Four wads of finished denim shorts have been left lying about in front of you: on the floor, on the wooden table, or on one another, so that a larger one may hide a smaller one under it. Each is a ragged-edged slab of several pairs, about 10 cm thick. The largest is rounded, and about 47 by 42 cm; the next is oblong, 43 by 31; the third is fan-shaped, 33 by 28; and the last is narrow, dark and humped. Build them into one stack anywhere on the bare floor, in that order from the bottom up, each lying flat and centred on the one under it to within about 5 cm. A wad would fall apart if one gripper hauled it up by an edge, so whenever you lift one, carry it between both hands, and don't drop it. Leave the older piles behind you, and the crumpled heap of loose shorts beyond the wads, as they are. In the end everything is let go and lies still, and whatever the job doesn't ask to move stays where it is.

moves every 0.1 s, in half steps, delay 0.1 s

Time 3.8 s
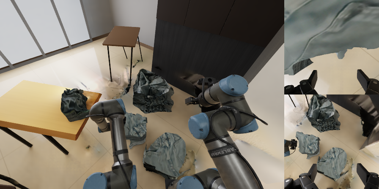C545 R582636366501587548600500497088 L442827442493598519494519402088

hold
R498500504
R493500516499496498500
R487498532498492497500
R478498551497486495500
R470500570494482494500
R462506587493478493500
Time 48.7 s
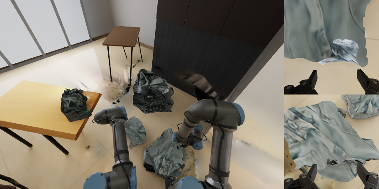C545 R600793377474596504491493599087 L446850459505600498443501418087

L465514512498510501500
L485508502
L494504499
L498504497
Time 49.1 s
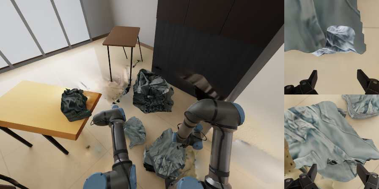C545 R600793377474596504491493599087 L440851461504600497438500421087

L499502498
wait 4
R497502502
R494506509500502500500
R486512516500506500500
R478520525497512499500
R469526533496516498500
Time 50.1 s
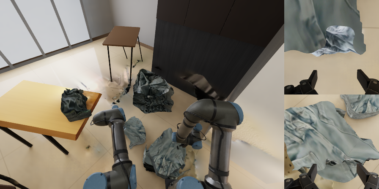C545 R598794379474596505493493600087 L439852461504600497438500421087

R461530540496518498500
R452536544496520498500
R445540548496522498500
R437546551496526498500
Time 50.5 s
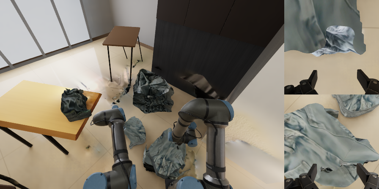C545 R591799386476597505505496600087 L439852461504600497438500421087

R431550552496528498500
R424554552496530500500
R416556550496532500500
R411560546496534500500
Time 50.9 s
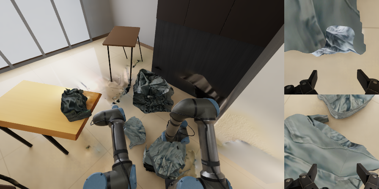C545 R580806395478597507521498598087 L439852461504600497438500421087

R404562543497534499500
R402564539497534499500
R398564533498534501500
R396566527497536502500
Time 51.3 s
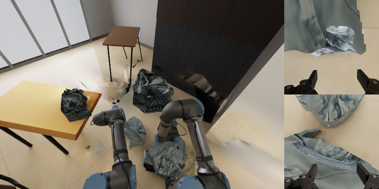C545 R561819404480597510544500590087 L439852461504600497438500421088

R397564519498536504500
R398564514498534504500
R398562507498532504500
R402562502498532504500
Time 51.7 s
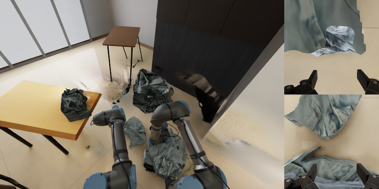C545 R543830408480597514563502578087 L439852461504600497438500421088

R406558497498530504500
R414554494499528506500
R421550490499526506500
R429546488499524506500
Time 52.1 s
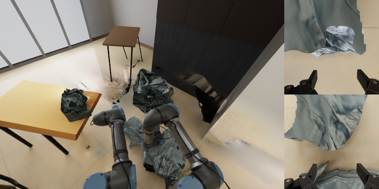C545 R528839408481597516575504566087 L439852461504600497438500421088

R438540487498520504500
R448534488498518504500
R459528488498514504500
R469522488499510503500
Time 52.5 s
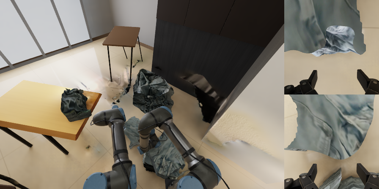C545 R515846406480596518584508554087 L439852461504600497438500421088

R481514493
R491508496
R498504497
R500504496
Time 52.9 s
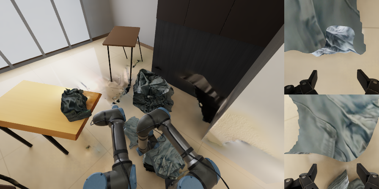C545 R512848405480596518586508551087 L439852461504600497438500421088

R500504496
hold
hold
hold
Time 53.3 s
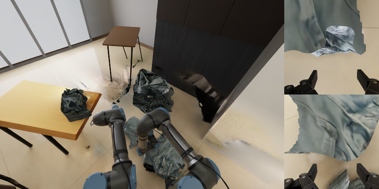C545 R512849405480596518586508551087 L439852461504600497438500421088

hold
R499508498 L500508500498500497500
R499516498500502500500 L502516499497502495500
R499518498 L502518499494502494500
R499516498 L501518502495502496500
R500518500 L501518502495500496500
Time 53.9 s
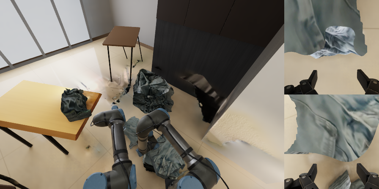C545 R512851405480596518586508550087 L440854461507600494437500422088

R500520500 L500520500497500495500
R500516500 L500514500
R502512499 L498512501498500497500
R500510500 L501510502
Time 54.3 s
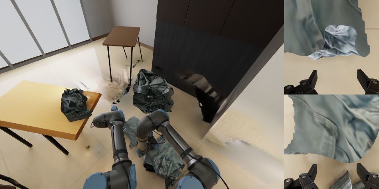C545 R511854404480596518586508550087 L440857461509599492438500422088

R500510500 L501510502498500497500
R499510503 L503510501
R499510503 L502510499498500497500
R499510503 L502510499498500497500
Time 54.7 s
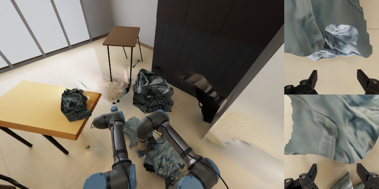C545 R511856405480596519586508550087 L440859460511599491438500422088

R500512500 L502510499
R499516503 L503514498497500495500
R498518504 L505518497495500496500
R499520506 L504520500494500494500
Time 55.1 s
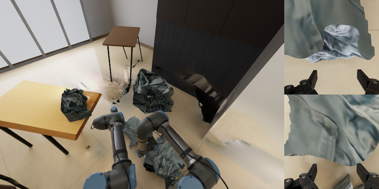C545 R511858405480596519586508550087 L441862460513599489438500422088

R499516503 L503514498
R499516503 L504514500498500497500
R499518503 L503516498498500497500
R499520506 L503520498497500495500
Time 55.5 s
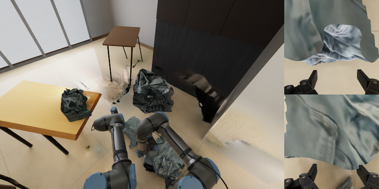C545 R510861406480596519586508550087 L441865459516598487438500422088

R499516503 L503516498
R499514503 L503514498498500497500
R499514503 L504512500
R499516503 L503514498498500497500
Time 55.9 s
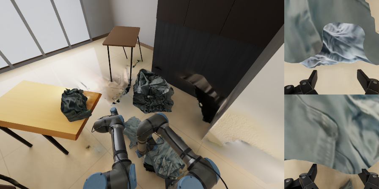C545 R510864407480596519586508550087 L442868459518597485438500422088

R499514503 L502512499
R499512503 L502512499498500497500
R499508503 L502506499
R501508502 L503506501
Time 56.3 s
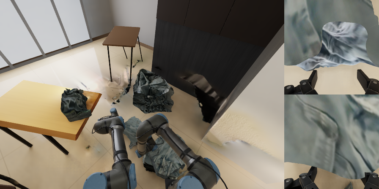C545 R510866407480596519586508550087 L442870458520597484438500422088

R501508502 L503506498
R499508503 L503506501
R500506504 L504506500
R499506503 L504504500
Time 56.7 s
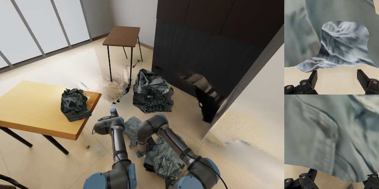C545 R509868408480596519586508550087 L443871458520597484438500422088

R499504503 L506502499
R499502503 L505500497
L504498500
R499500503 L504494502
